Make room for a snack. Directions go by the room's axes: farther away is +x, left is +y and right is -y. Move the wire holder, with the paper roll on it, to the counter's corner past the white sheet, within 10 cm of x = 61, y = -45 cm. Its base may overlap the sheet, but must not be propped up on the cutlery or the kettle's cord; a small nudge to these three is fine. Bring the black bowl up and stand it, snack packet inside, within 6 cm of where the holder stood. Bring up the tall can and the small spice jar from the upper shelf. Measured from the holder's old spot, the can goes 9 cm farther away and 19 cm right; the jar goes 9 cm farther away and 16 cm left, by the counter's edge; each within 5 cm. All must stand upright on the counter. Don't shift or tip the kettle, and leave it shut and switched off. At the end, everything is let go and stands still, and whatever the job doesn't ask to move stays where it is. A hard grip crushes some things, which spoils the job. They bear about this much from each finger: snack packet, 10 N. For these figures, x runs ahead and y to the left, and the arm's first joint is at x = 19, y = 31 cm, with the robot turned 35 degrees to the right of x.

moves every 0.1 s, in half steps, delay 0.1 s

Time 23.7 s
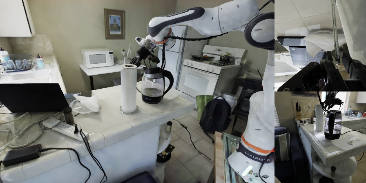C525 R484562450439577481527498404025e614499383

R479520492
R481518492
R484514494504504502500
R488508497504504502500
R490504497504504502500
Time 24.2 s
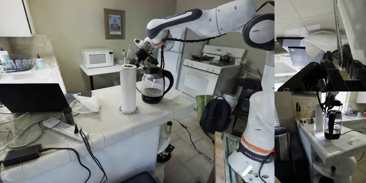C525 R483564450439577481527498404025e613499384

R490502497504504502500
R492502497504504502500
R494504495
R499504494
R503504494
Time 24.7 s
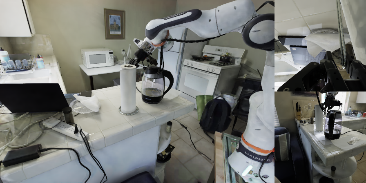C525 R481564450438577483526500403025e612499383

R504504496
R506502497
R506500499
R504498498
R504494498
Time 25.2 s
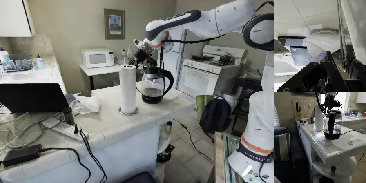C525 R481565450438577484525500403025e612499383

R504494498
R504494498
R504496498
R502496498
hold
hold
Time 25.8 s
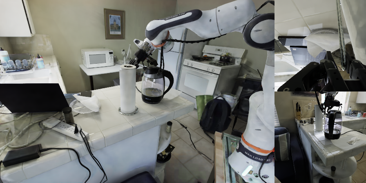C525 R481564449438577484525500403025e613499383

hold
hold
hold
R500502500500498500475
R500502500500498500475
R500502500500498500479
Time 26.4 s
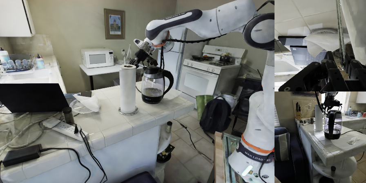C525 R481564449438577484525500403016e613499383

R502502500500498500489
R502502502500500500493
R502502502500498500493
R502494502500498500493
R502486502
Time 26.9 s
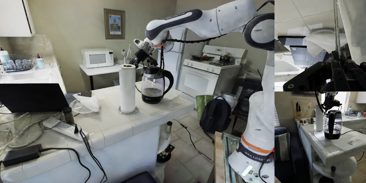C525 R481564449438577484525500403007e613499383

R502474502
R502462502
R502462502
R502464504
R499468506
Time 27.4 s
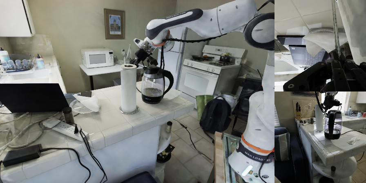C525 R481563448438577483526499403006e613499383

R499472508
R499476508
R497484506
R498492502
hold
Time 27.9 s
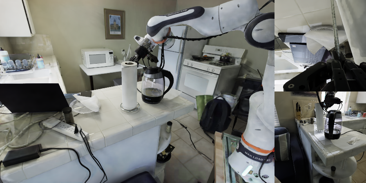C525 R482559449438577483526500404006e614499383

hold
R498504500
R498504500
R497480506500504498495
R499456514500506498495
R496428542502516500495
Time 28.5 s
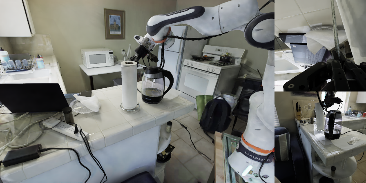C525 R482558450439577484525499403006e614499383

R495412570502526502495
R496414604500538502495
R496424628500546500495
R494444648500552500495
R487460659500554498495
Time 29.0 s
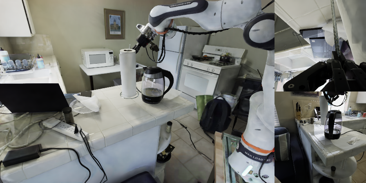C525 R483543464436577496505499400006e613499385

R490476666502554498495
R492484668502554500495
R504492669504550500495
R514496668504546500495
R528502665506542501495
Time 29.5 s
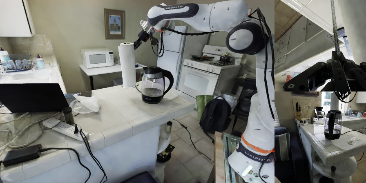C525 R487538492440578516472498404006e606505392

R539506662506538501495
R547512657506534501495
R554514652506530501495
R558518646506528501495
R563522641504524502495
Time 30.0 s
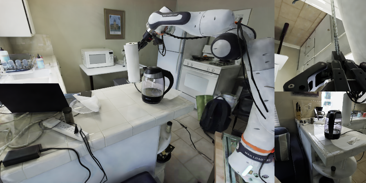C525 R500540520446578530450499414006e602512402

R563526637504522502495
R566528633504520502495
R564530631502520504495
R562532630502518504495
R556536626502518504495
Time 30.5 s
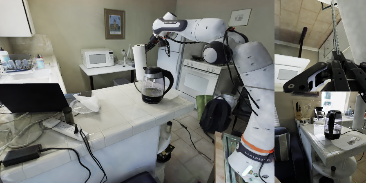C525 R517545544453579539437500423006e602520413

R553538622504516504495
R535542600503512506495
R520542580503508506495
R497540550503504506495
R483536527503500506495
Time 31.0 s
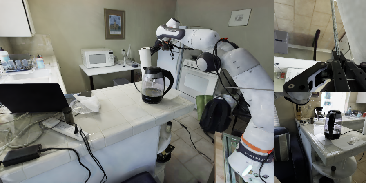C525 R531553563458579544428501431006e604531425

R475532512503498506495
R473530507503496508495
R477528508505498509495
R479532506505498509495
R483530506505498507495
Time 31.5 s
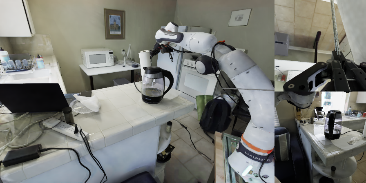C525 R530560565458579544427500431006e603535427

R484528502505496507495
R484522500505496507495
R486518501505494507495
R486516499506494505495
R488516497504494504495
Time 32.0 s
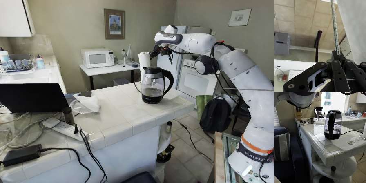C525 R530563566458579545427500432006e602535427

R488514497504494504495
R488514495504494504495
R488514495504494504495
R488514495504494504495
R493514493
R497514494
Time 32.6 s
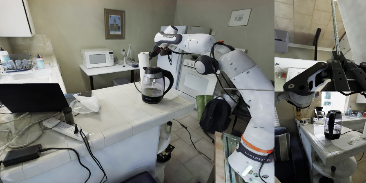C525 R528563566456577546428500431006e602534426

R503512494
R503512494
R502512496
R502512496
R502510498
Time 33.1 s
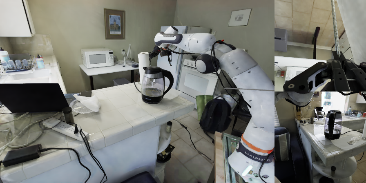C525 R528563565455576546428499430006e602533425

R500510498
R500510498
R500510498
R500510498
R500510498
R500508498498500498516
R500508498498500498516
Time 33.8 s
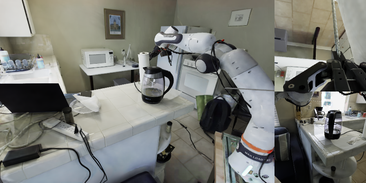C525 R528563565455576546428500430006e602532425

R511488489498500498514
R524460482
R543426470
R560402460
R569396450500502498500
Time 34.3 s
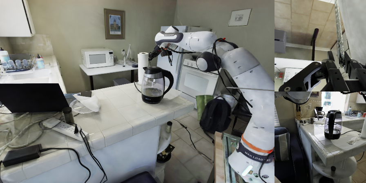C525 R530562563454577545429499429021e603529423

R572400443501500494500
R572416418498496482540
R574430397497490472540
R575440367494482459540
R577444345491476451536
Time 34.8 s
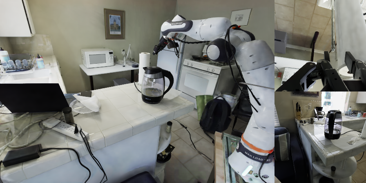C525 R539548551459581542433505426039e608514411

R571454328491472449526
R563460321495472451516
R549472320500474456507
R541480319506474460500
R529488320509478465500
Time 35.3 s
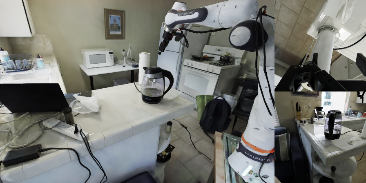C525 R546542518481593532454520413070e618501393

R521492321511482469500
R513494322513484471500
R510496328515486471500
R510502336517488469500
R509506346517488467500
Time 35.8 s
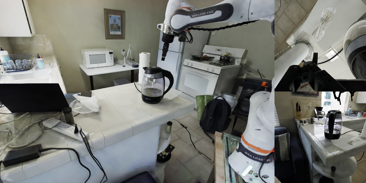C525 R545546481498594533479532408070e634493378

R514522357519486466500
R517534367522484464500
R525552384524484464500
R528562398523482466500
R535576411525480466500
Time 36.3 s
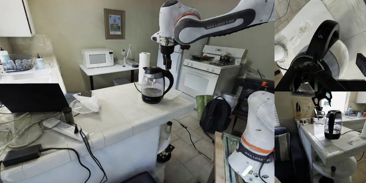C525 R545557448517590541507540409070e643492370

R540584419525478466500
R545596430529476465500
R546604436531474467500
R546610444533472469500
R543616450535472471500
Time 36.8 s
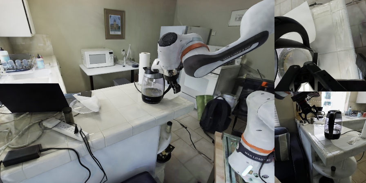C525 R554580427531576557540544419070e645492366

R538620459535470473500
R529628467534468477500
R520638478532466477500
R511644485532466479500
R502642498528468481500
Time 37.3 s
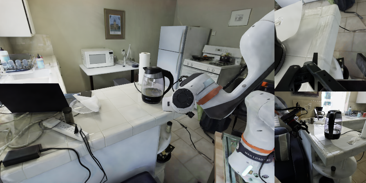C525 R568606416532555577569542441070e638493364

R493640505524468482500
R484638519520470484500
R479640528516470483500
R476646542514470483500
R477654554512468483500
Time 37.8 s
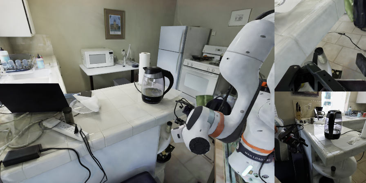C525 R575630417520537591589532467070e614498366

R476662578510468483500
R475670596508466483500
R469670618506468482500
R465670633506468482500
R462660645504470484500
